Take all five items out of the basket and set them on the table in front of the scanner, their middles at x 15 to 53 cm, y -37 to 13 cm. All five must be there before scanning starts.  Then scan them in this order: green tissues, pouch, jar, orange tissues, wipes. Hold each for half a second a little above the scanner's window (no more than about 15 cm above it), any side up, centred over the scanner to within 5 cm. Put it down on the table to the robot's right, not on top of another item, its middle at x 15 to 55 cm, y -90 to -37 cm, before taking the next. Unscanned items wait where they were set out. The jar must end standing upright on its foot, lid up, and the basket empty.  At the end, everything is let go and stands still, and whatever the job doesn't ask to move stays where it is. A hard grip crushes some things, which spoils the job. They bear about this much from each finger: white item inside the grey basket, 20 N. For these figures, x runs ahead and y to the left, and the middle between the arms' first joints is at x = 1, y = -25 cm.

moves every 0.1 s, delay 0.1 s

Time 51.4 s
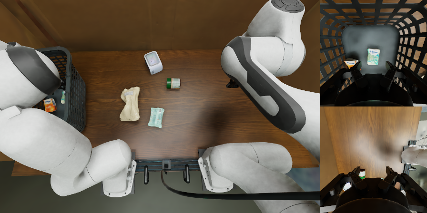C571 R571647332500600503502503400085e575565212 L359702340502599489599499513078e422568279

L496548497500505501500
L495552498501503501500
L494544499
L494535500
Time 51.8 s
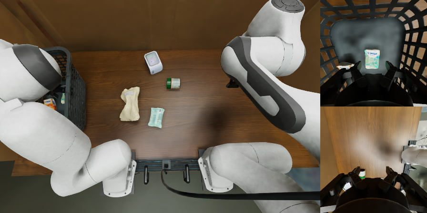C571 R571647332500600503502503400085e575565212 L360713338503599488600498509078e420571284

L493522501
L493513503502501502500
L493508504502501502460
L493507505502501502460
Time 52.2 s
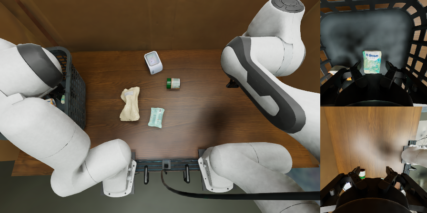C571 R571647332500600503502503400085e575565212 L360718337503599488600498509076e418574287

L493507504502501502460
L493507504502501502469
L495507503502501502478
L497507502501501501486
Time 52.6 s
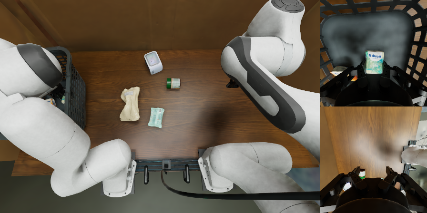C571 R571647332500600503502503400085e575565212 L359718338502599489600499508048e418574287

L498507501500500501486
L498507501500500500486
L498507500
L498506500
L498506500
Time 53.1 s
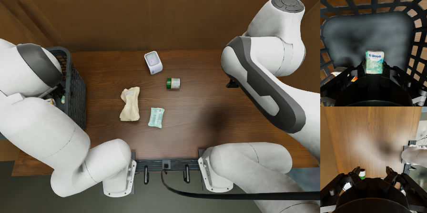C571 R571647332500600503502503400085e575565212 L359718338502599490600499508048e418574287

L499506500
L499506500
L499506500
L499506500
L499506500
L499506500
L499506500
L499506500
L499506500
L498498501
L498489502
L499471504
L499454505
L503429506
L507410505
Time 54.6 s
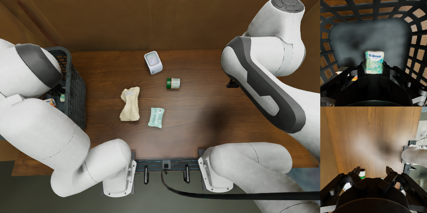C571 R571647332500600503502503400085e575565212 L358714341501600491600499508048e419572285

L509396504
L512390502498500501490
L514389500497500501490
L515392498497499502490
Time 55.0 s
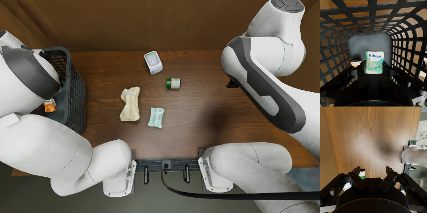C571 R571647332500600503502503400085e575565212 L359687346502600493600498505048e425564273

L525398498496499502490
L535404498496498502490
L556420497496498502490
L572435497496499502490
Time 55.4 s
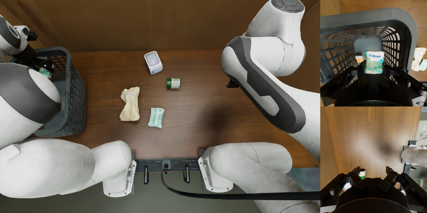C571 R571647332500600503502503400085e575565212 L366658349502600493600498504048e433559261

L586457494495499502490
L593474490495499502490
L596488486495499503490
L596495482496498503490
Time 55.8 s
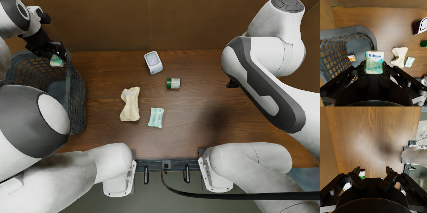C571 R571647332500600503502503400085e575565212 L391645354503600493600497502048e439557252

L595497481497498503490
L595497481498498502490
L595497482498497501490
L594498483498497501490
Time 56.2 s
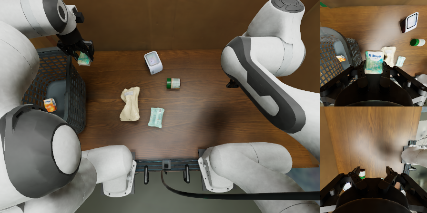C571 R571647332500600503502503400085e575565212 L417645354501600491600499500048e444556246

L592506483498497501490
L589514483498498501490
L584529483
L578541485500498502490
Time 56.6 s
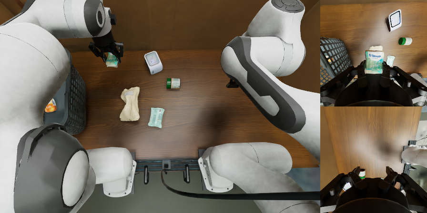C571 R571647332500600503502503400085e575565212 L451647353501599490600498498048e448556243

L568557487
L561568488499498502490
L551579488499498501490
L544585488499499501490
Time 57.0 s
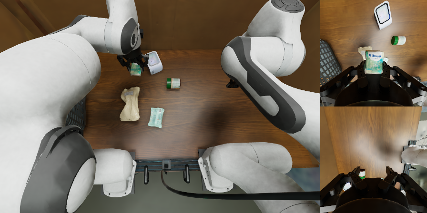C571 R571647332500600503502503400085e575565212 L474663350501600490600499496048e450556247

L539588488
L536589488499499501490
L532589490
L528589492499500503490
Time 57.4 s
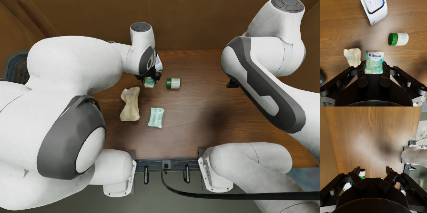C571 R571647332500600503502503400085e575565212 L487689347502599490600497495048e452559263

L520581495499500503490
L513573497500499503490
L506557500500499503490
L501544504500499503490
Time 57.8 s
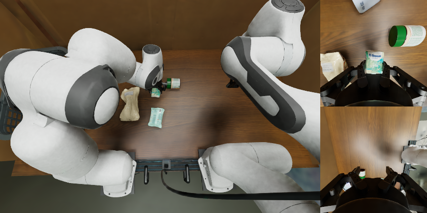C571 R571647332500600503502503400085e575565212 L494711344502599489600497494048e455565280

L498530506501499503490
L498522507501499503490
L497513506501499503490
L498506505501499504490
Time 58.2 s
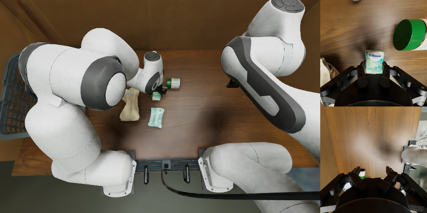C571 R571647332500600503502503400085e575565212 L495724344503599488600497494048e456571290

L498502504502499504525
L497500504502499504525
L497500503502499503524
L496500503501500503515
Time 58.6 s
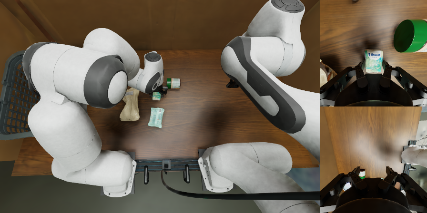C571 R571647332500600503502503400085e575565212 L495725345502599488600497495061e457572291

L497500502501500503507
L498500501
hold
hold
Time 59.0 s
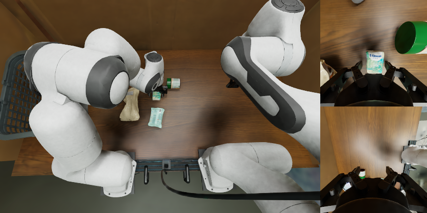C571 R571647332500600503502503400085e575565212 L494725345500599490600500495072e457572291

hold
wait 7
L499491500
L500482501
L496457501
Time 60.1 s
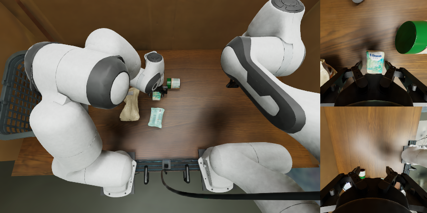C571 R571647332500600503502503400085e575565212 L494725345499599490600500495072e457571290

L492434498500499499500
L482414489499498499500
L472403480499497498500
L464400470499497498500
